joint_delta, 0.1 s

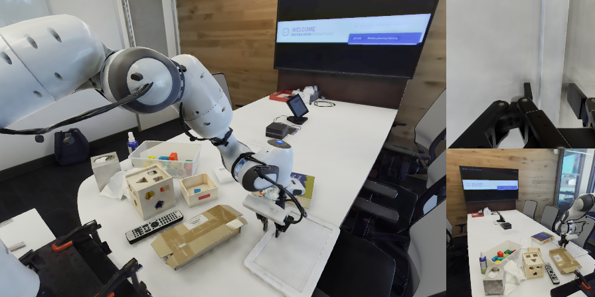R joints -13 70 -8 -79 14 149 -29, 641 -241 16, 0 -1 -100, 1 100 -1, 44. Camera 79 -489 643, 69 57 -45, 63 -78 -2

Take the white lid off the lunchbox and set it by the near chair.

R508464494459498497500499
